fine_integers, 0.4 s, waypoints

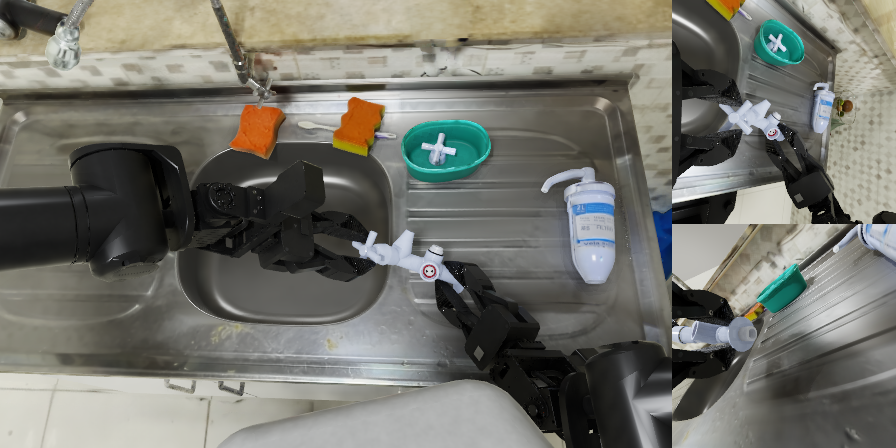R 384 -81 75, 76 44 -48, -64 39 -66, 24. L 395 33 139, 9 -71 -70, -99 -15 3, 31. Camera 145 -8 852, 38 11 -92, 4 -99 -10
38388,-8060,7531,-13212,15989,-1970,2370,39520,3295,13940,19040,-16134,7679,3131

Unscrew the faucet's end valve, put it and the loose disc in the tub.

38399,-7996,7580,-13227,15974,-1970,0,39551,3462,14116,22918,-6476,3907,0
